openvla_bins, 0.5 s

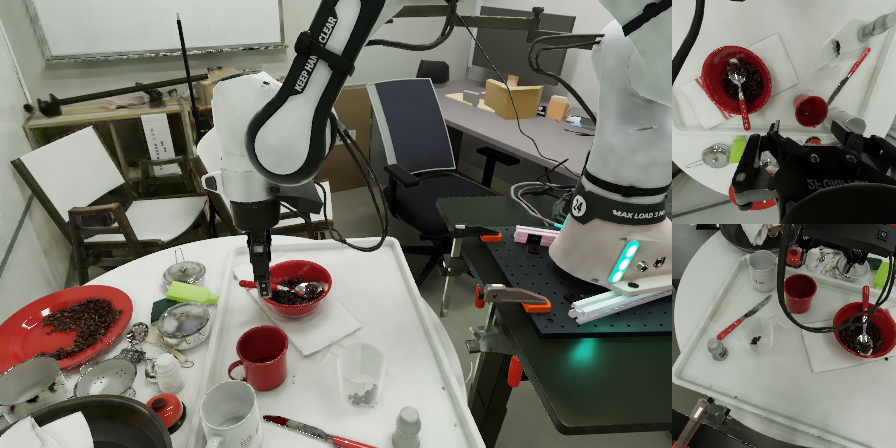R -125 103 701, 2 91 41, 18 40 -90, 84. Camera 626, 0 -86 -51

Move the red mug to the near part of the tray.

132 149 139 127 130 127 255
